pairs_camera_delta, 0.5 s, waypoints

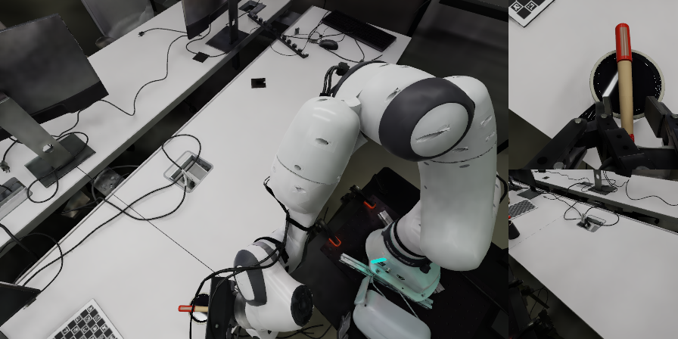R -114 391 714, -61 40 69, 4 -85 52, 37. Camera 929, 0 -52 -85

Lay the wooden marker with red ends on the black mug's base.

position x=-1 y=-19 z=-26 rotation rx=-0.1 ry=+3.1 rz=-1.9 grip=+10
